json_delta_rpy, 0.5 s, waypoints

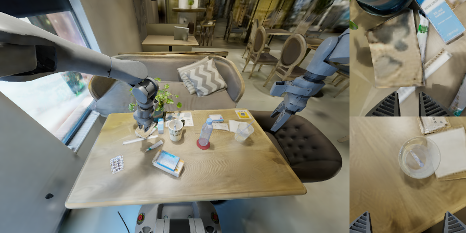R 472 -489 233, 0 0 -100, 88 -48 0, 94. L 525 210 117, 20 24 -95, -47 -83 -31, 26. Base. Camera 58 23 685, 71 0 -70, -1 -100 0

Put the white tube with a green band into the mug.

{"right": {"position": {"x": -0.2, "y": -0.1, "z": -0.1}, "grip": 0.80}, "left": {"position": {"x": -1.7, "y": 11.1, "z": -5.5}, "rotation": {"roll": -0.5, "pitch": -2.6, "yaw": 7.9}, "grip": 0.22}, "base": {"forward": 0.0, "left": -0.1, "turn_left": 0.0}}
